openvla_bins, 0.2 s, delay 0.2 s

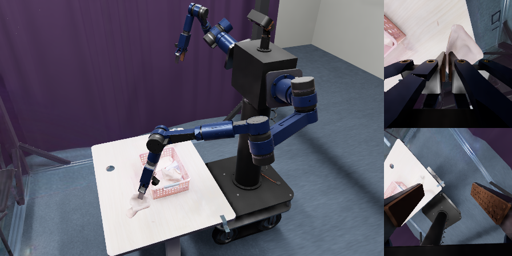R -82 -416 1932, -26 84 48, 35 -38 85, 75. L -215 286 1305, -31 81 49, -18 46 -87, 3. Camera 1159, 0 -83 -56

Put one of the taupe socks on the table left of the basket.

128 128 128 128 128 128 255 128 129 127 128 129 128 0
